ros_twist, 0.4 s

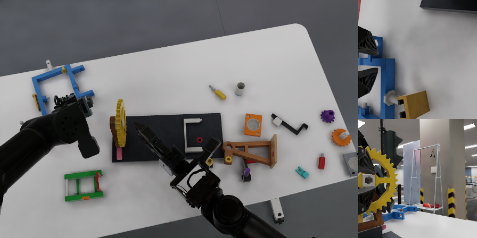R 516 24 147, 82 58 0, 0 0 -100, 21. L 670 197 41, 56 8 -83, -20 98 -4, 22. Camera 149 -28 1099, 36 -7 -93, -18 -98 0

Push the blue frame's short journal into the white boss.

right_twist: {linear: {x: 0.000, y: 0.000, z: 0.000}, angular: {x: 0.00, y: 0.00, z: 0.00}}
right_gripper: {position: 0.021}
left_twist: {linear: {x: 0.016, y: 0.003, z: -0.023}, angular: {x: 0.00, y: 0.00, z: 0.00}}
left_gripper: {position: 0.022}
